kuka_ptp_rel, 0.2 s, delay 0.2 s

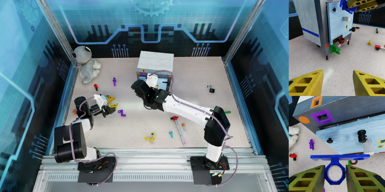R joints 55 106 91 -31 35 56, 359 46 217, 79 15 -60, -10 -93 -36, 24. L joints 13 82 22 38 70 20, 308 212 149, 51 -85 -14, -85 -52 1, 38. Camera -151 34 984, 51 1 -86, 0 -100 -1

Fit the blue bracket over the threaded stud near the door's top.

R: PTP_REL {A1 0.00, A2 0.05, A3 0.07, A4 -0.10, A5 0.00, A6 0.00}
R: GRIP(0.0)
L: GRIP(38.1)
